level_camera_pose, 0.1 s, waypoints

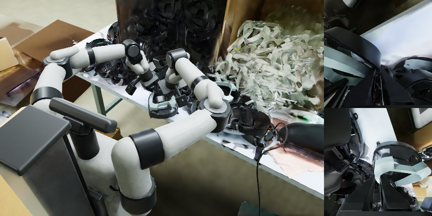R 41 768 862, 1 94 33, -91 14 -39, 11. L -30 801 919, 37 93 3, -47 16 87, 11. Camera 843, 0 70 71, 100 0 0
R510692465501594533409514461011 L492700480537593503453516587011

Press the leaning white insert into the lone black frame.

R511693466502594533408515463000 L493700480537593504452516586000
